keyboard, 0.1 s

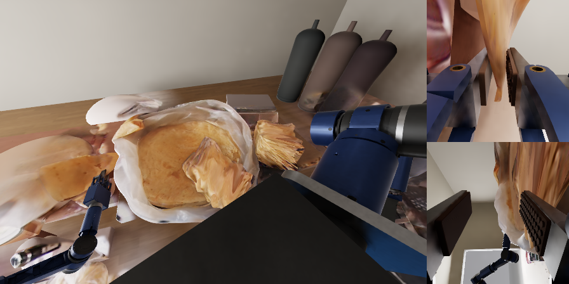R 195 522 275, -85 1 53, -1 100 -3, 43. L -520 615 393, -37 17 91, -25 -97 7, 12. Base. Head -32 44. Camera 645, 1 70 71, 100 -1 0

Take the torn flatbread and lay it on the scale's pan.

R> a7 r3 w4 z2 L> r6 s1 i1 x6
